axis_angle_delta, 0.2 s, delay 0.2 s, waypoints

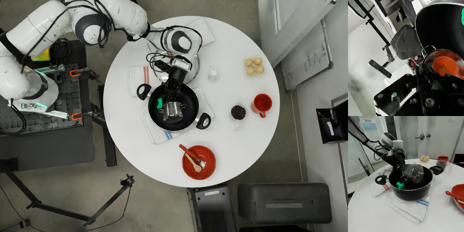R 541 -118 155, -51 -84 -19, 59 -18 -78, 4. Camera 536 -423 1444, 3 19 -98, 99 -13 0

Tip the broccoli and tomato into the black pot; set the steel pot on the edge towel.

position: -0.3 0.3 0.3; rotation: -0.49 -0.85 -0.20 30.4; gripper: 0.0
